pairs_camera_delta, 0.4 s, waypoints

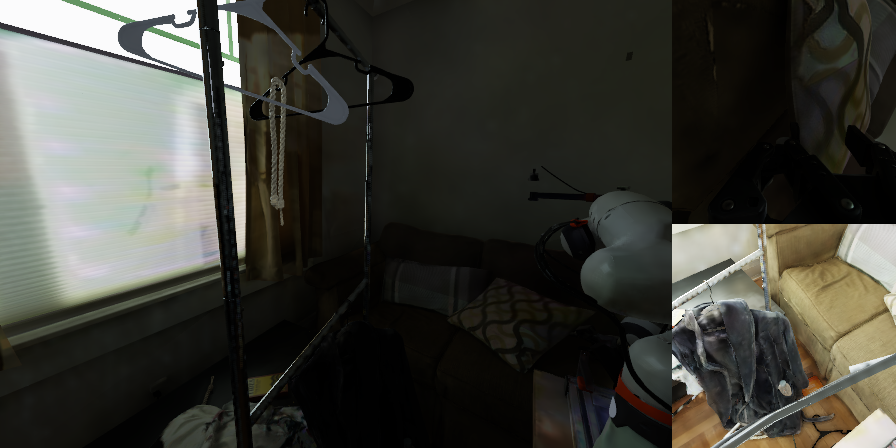R 926 450 1033, -12 26 96, -45 -87 18, 49. Camera 824, 0 -98 -19

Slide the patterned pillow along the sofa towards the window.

position x=+88 y=-56 z=+18 rotation rx=+21.4 ry=+6.4 rz=-0.2 grip=+24
